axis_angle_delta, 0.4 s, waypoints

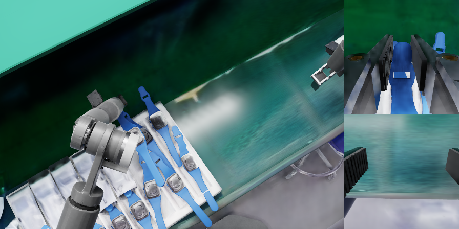R 446 -421 79, -6 1 -100, 1 -100 -1, 74. L 660 115 105, 40 -22 -89, 5 -97 26, 19. Camera 326 134 954, 27 -16 -95, -50 -86 0

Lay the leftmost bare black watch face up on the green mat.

right position: 0.2 0.1 0.1; rotation: 0.55 -0.83 0.07 0.2
left position: -0.2 -4.9 5.6; rotation: -0.93 0.12 0.35 25.0; gripper: 0.0
